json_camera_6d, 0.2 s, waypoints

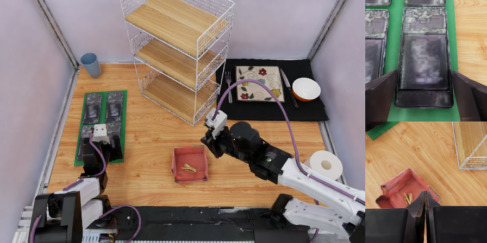R 70 60 847, -70 -29 65, 63 -67 38, 0. L -295 95 1031, -6 -55 84, 100 -7 2, 75. Camera 971, -2 -51 -86
{"right": {"position": [0.070, 0.060, 0.847], "rotation": [-0.330, -0.679, -0.655, 0.633, -0.675, 0.380], "gripper": 0.000}, "left": {"position": [-0.295, 0.095, 1.031], "rotation": [-0.051, -0.834, -0.549, 0.997, -0.074, 0.019], "gripper": 0.075}}

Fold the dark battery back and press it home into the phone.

{"right": {"position": [0.070, 0.060, 0.847], "rotation": [-0.330, -0.680, -0.655, 0.633, -0.674, 0.381], "gripper": 0.000}, "left": {"position": [-0.294, 0.107, 1.037], "rotation": [-0.057, -0.861, -0.506, 0.997, -0.075, 0.016], "gripper": 0.035}}
